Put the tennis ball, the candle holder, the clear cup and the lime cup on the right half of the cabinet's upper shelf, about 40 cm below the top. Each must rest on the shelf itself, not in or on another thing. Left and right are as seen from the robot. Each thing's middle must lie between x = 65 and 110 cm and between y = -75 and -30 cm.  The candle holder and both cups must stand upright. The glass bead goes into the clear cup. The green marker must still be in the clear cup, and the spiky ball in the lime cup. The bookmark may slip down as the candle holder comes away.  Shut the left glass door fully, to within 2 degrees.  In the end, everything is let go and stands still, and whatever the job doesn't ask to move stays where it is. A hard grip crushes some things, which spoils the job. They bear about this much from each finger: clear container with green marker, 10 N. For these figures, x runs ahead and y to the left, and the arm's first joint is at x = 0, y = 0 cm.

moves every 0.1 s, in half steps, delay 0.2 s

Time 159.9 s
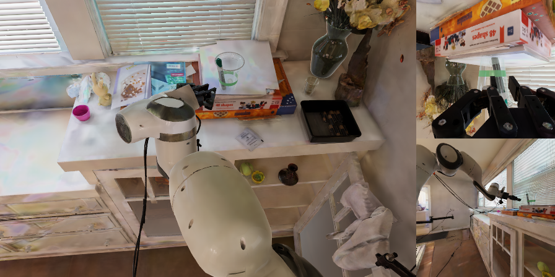C553 R503645410558535574421502561026e510594254

R507494495
R505496496
R503498497
hold
hold
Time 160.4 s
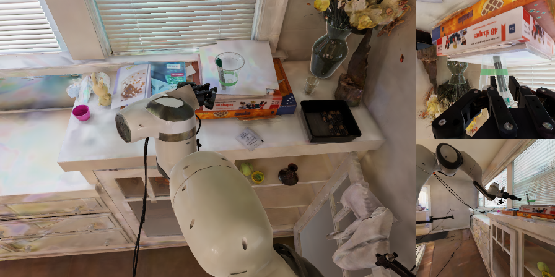C553 R503645409559535573422501562026e510594254

hold
R499500498500500500540
R499500498500500500540
R499498498500500500540
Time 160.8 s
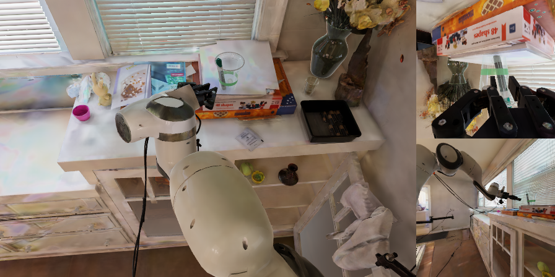C553 R503644409559535573422501562027e510594254

R499498498500500500540
R514504521500500500540
R527508541500500500534
R538512559500500500525
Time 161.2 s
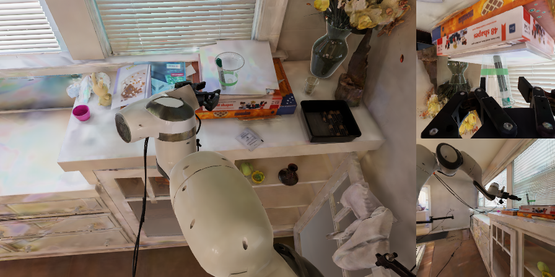C553 R503644409559535573422501563059e510594254

R540518573500498500516
R535518577497496499507
R528516575497494499500
R525512572497492499500
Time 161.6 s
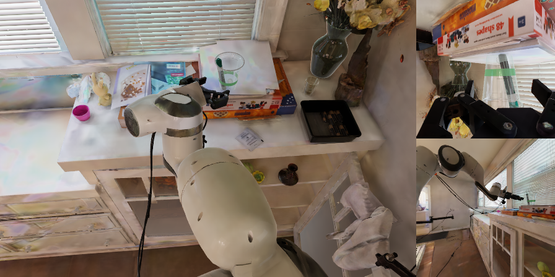C553 R510645414561534572424499565089e511597258

R522510569497492499500
R513508555497492499500
R511508549497492499500
R507508544496492499500
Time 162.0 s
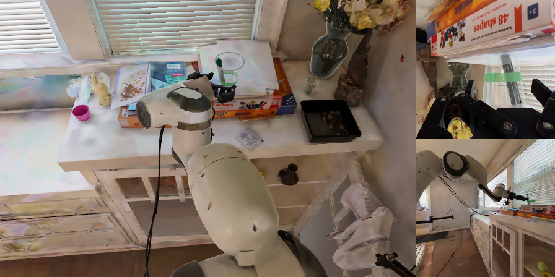C553 R514646420561534572424499565089e512603262

R508506542496492499500
R504506537496492499500
R505508532496492499500
R506508528496492499500
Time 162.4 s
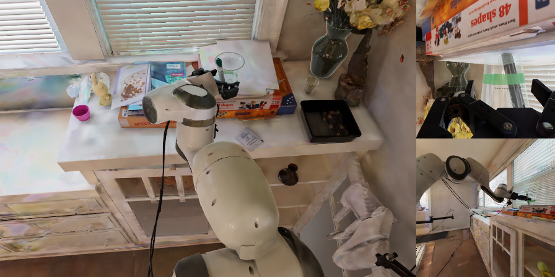C553 R518647425561533572424499565089e513607266

R505508526496492499500
R507508525496492499500
R507508525494492500500
R502508523494492500500
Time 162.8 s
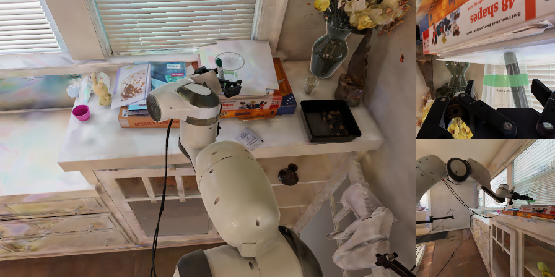C553 R520647427561533572424499565089e514610267

R496508518494492500500
R493508515494492502500
R490510514494492502500
R489510512494492502500
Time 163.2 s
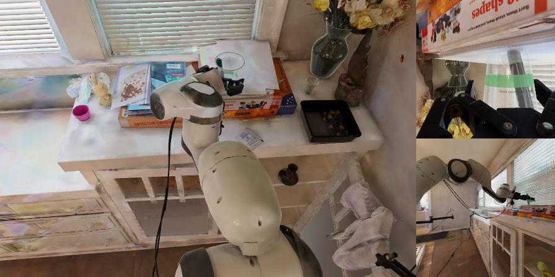C553 R522647429561533572424500565089e514611268

R489510512494494502500
R493508511496494501500
R496504508
R499502504
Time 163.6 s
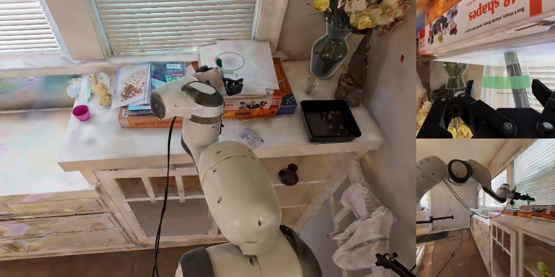C553 R521647429560534573423500564089e514612268

hold
hold
hold
R497498499
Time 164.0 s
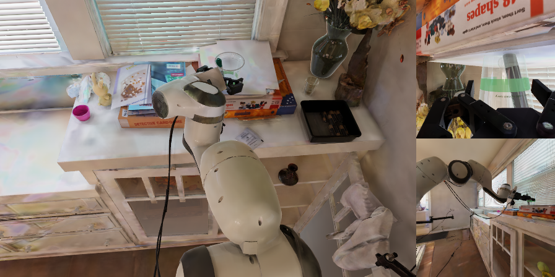C553 R521648430558535573422500562089e514612269

hold
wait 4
R501500497500502500491
R499500498500502500491
R503488497500502500494
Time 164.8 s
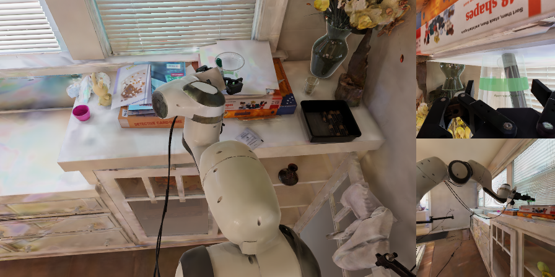C553 R520648431558535573422500562089e514612269

R507476495
R507468495
R507464495
R502456489509502488500
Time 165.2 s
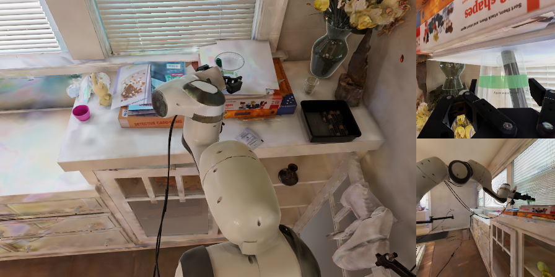C553 R520646431558535574422499562080e514612269

R498448484521502480500
R495442479532502472500
R492440471540502469500
R496458470531502479500
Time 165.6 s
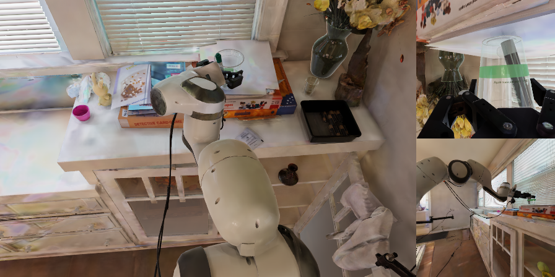C553 R520640431559528575421501562080e513612268

R501472472519502487500
R504480475511502494500
R507484478508502497500
R505486479506502498500
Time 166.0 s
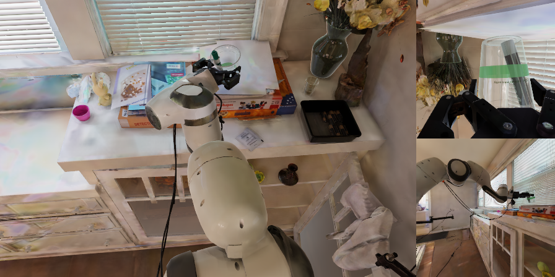C553 R519636431562512578422501562080e510610267

R503488480506502498500
R500494483
R499504485
R497510492
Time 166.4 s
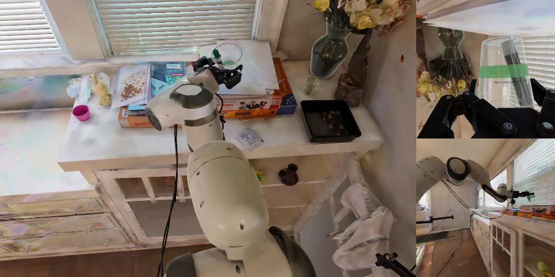C553 R520633429562510578422500563080e510608266

R499510496
R498506501
hold
R499500504
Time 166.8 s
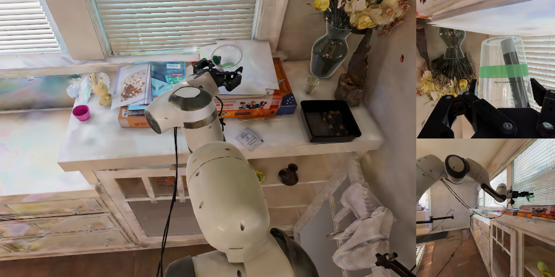C553 R519634427563509577422500563080e510606264

R499498504
R499498504
R499498504
R499498504
R499498504
R499498504
R501500504
hold
R501502504
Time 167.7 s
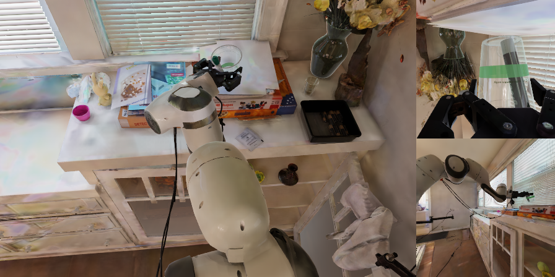C553 R519634427563509577422500563080e510605264

R501502504
R510502475
R519504447
R523504428
R530502405
R535498388
R536500386
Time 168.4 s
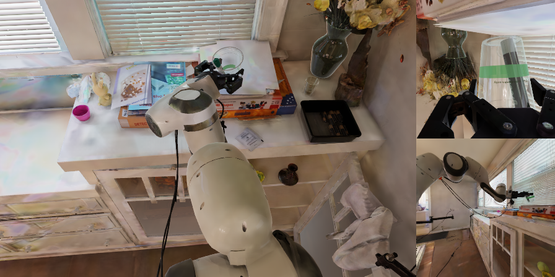C553 R521634424563508577422500563080e511602262

R535502394
R531504407
R530508411
R533510412
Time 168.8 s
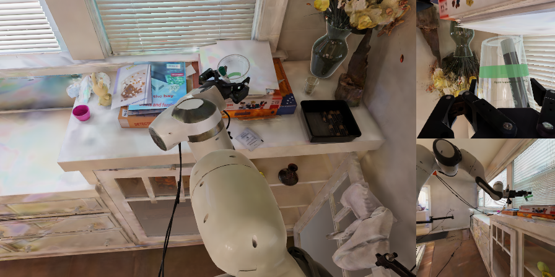C553 R524634414563508578422501563080e512593254

R540514408501498502500
R546514401
R554520394501496502500
R557522391499494503500
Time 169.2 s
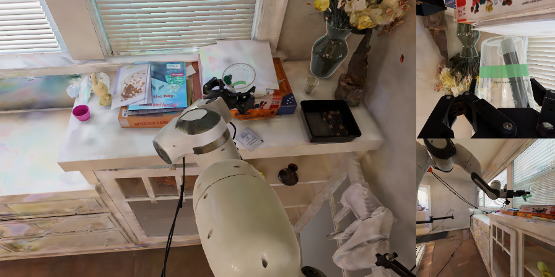C553 R528635405562508578422501563080e514587246

R547520405499494503500
R547524405498494505500
R545526406498492505500
R546528408498492505500
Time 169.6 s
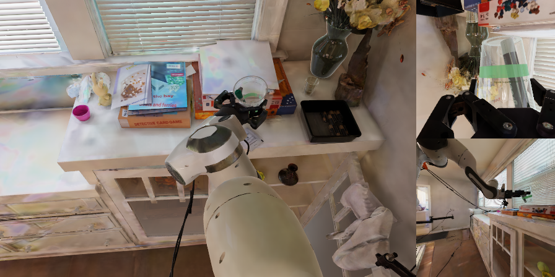C553 R535637394562507578422502562080e516581238

R552534406498492507500
R553538403496492508500
R555542402496492508500
R540532420496492508500
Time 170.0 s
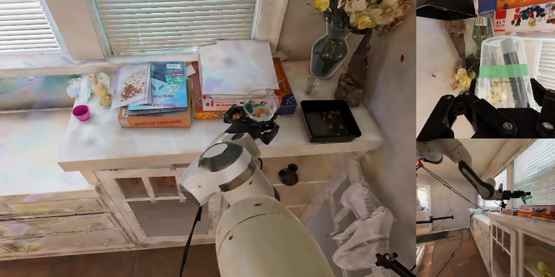C553 R542641384560506580420502560080e518577231

R537540425498494507500
R536550428498494507500
R540564427498494507500
R536552439498496505500
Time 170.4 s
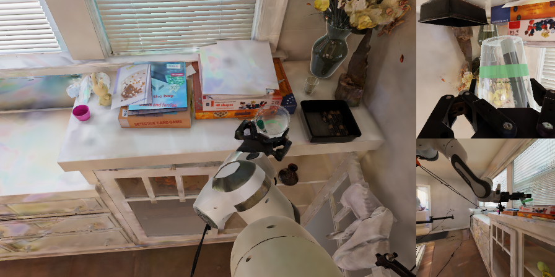C553 R548646375558507581419502558080e519575226

R535558448
R531564455
R530576460
R527566467
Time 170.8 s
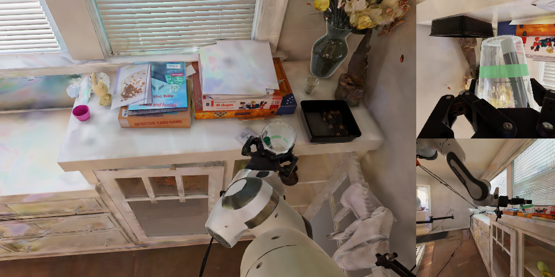C553 R553656368556509582417502556080e520575224

R524574479
R521582488
R523594492
R521578493
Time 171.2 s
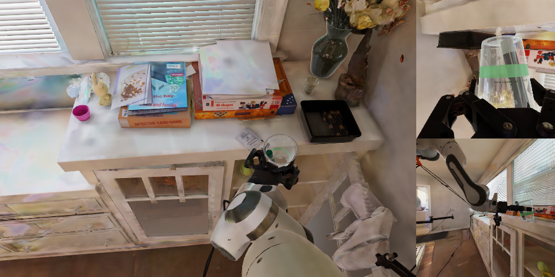C553 R556665364556509583417502556080e521576227

R521582495
R522584496501504504500
R523592498
R522576501e529534553
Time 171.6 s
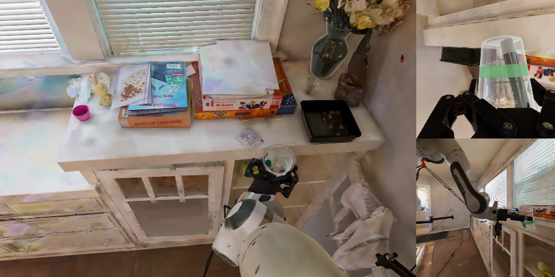C553 R557676364556509583417502556080e521579234

R520582503
R524586507
R524596507
R521580505
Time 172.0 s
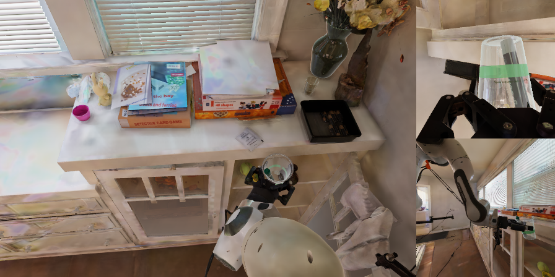C553 R558687363556509582418502557080e524583241

R521586505
R519588506501504504500
R521596505
R519580506
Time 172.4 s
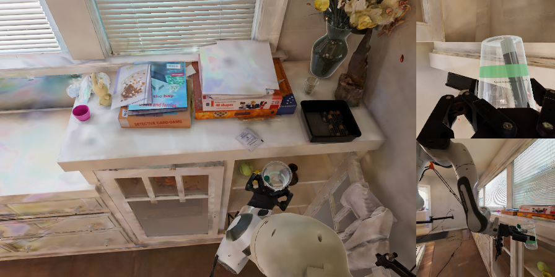C553 R560699363556509582418502557080e530590249

R521586505
R521590505e554574545
R523600505e558582545
R522584503
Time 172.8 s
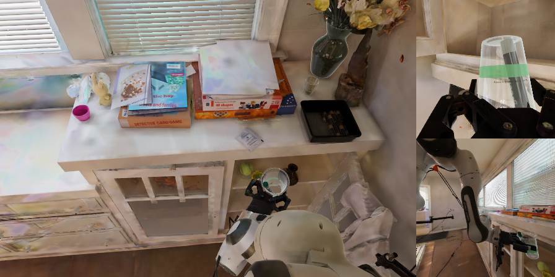C553 R562712364557509582418502557080e536599257

R525590504501506502500
R523592505
R522600507e542590536
R519582506e541576526
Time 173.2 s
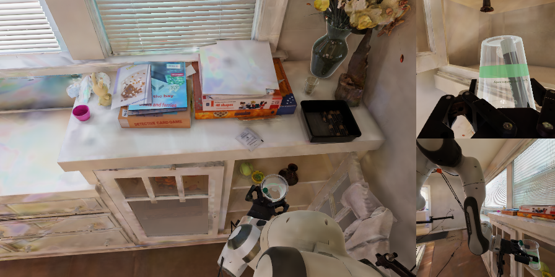C553 R563722364557509581418500557080e541607261

R526584514
R532586525
R532584531
R533584546495500498500
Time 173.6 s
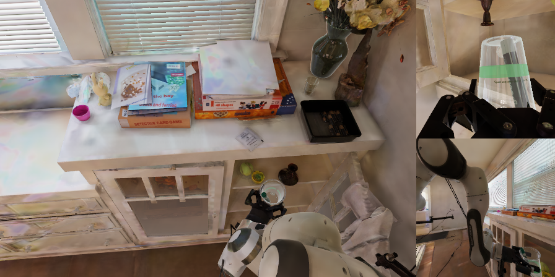C553 R564734365558509581419499558080e545618266

R537584557495498498500
R532566548493498498500
R533560556491498499500
R530554561491496499500
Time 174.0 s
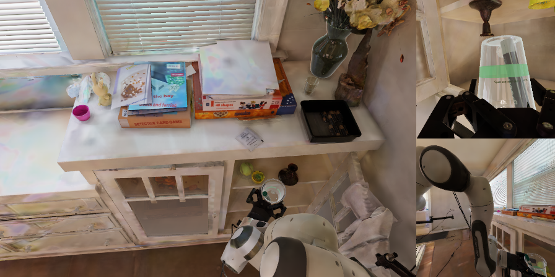C553 R568744372558507581419497558080e548629269

R530546568491494499500
R531544570491494499500
R526542563490494497500
R520540557490494497500
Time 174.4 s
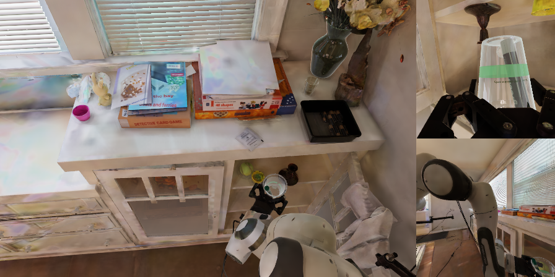C553 R572748380557508582418497558080e549637271

R514538552490494497500
R513536548490494497500
R515540560490494497500
R515542567490492497500
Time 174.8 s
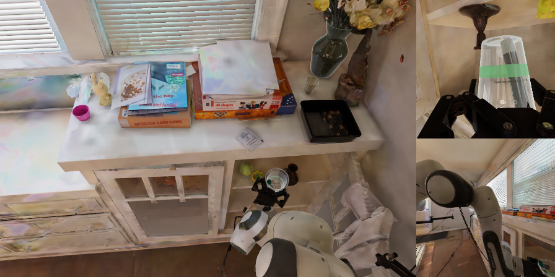C553 R575751388556509582418497557080e548643272

R513540561492494496500
R509540556492494496500
R503542550492496496500
R503540545493496498500e465564510
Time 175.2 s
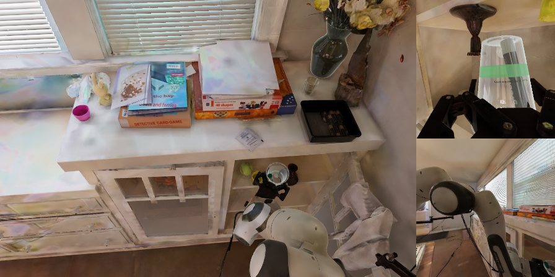C553 R577753396555510583417497556080e547648273

R503536533493496498500e465552510
R502532529493498498500
R500528525
R502526523
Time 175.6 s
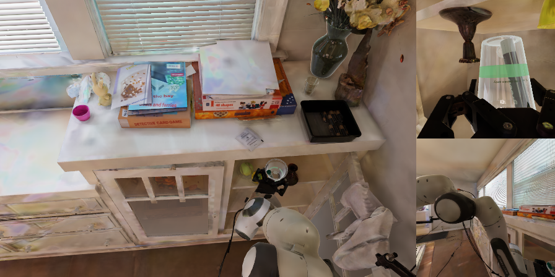C553 R578756403554510584416499554080e544656274

R503528520
R504528518494500502500
R503528516494500500500e472540504
R504526511494500500500e470532504
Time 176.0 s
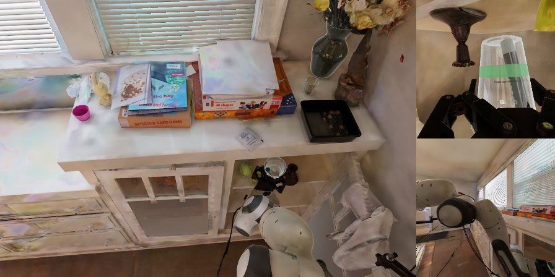C553 R577757406553509584416499554080e541661275

R501522508494500500500
R496518506494500502500
R499518503495500504500
R502518499495500504500
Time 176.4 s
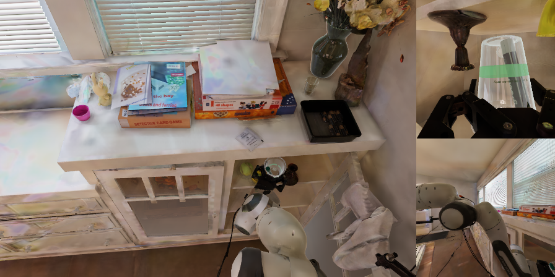C553 R578758408554509584416500554080e539664275

R503518497495500504500
R501514497
R497508499
R497504499
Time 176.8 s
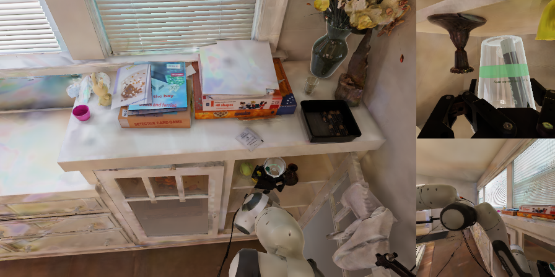C553 R578760408554510584416500554080e538665275

hold
hold
hold
hold
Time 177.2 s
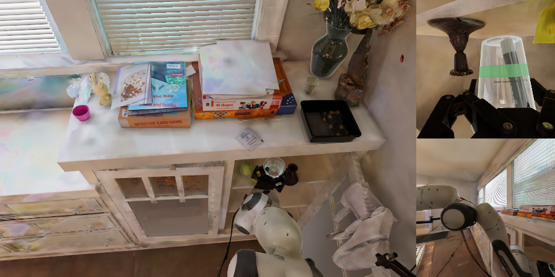C553 R578761408553511584416500554080e537666275

R501512502491500505500
R502524506484500510500
R503530509481500511500
R510530511482502509500
R513524508484502503500
R515524505487502500500
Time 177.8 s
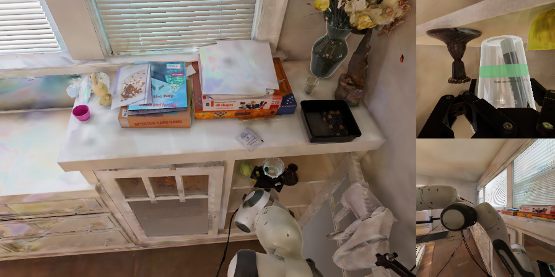C553 R577763409552519584415498553080e537666275

R512524504489502500500
R511522502491502499500
R513522502495502498500
R513520500
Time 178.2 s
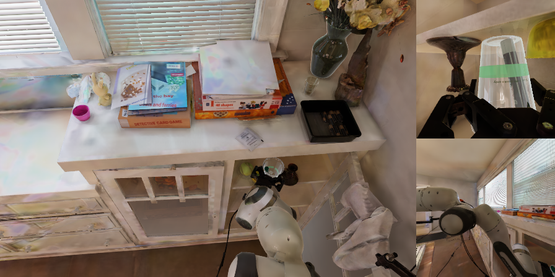C553 R577767410551526582415498553080e538670274

R515520499
R512516498
R512510498
R512506498
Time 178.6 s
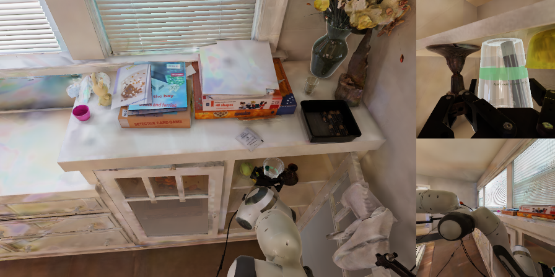C553 R577769410550526582415498553080e537674273

R512504498495502498500
R512502498495502498500
R512502498495502498500
R511504496
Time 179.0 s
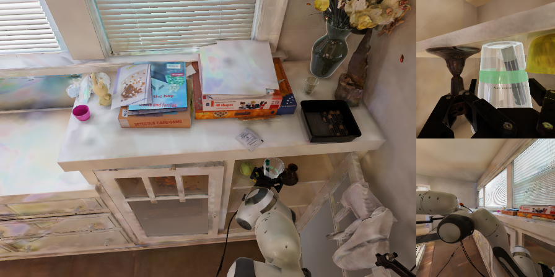C553 R577770410551526582415498553080e537676272

R509504495
R503504497
Re490502501
hold
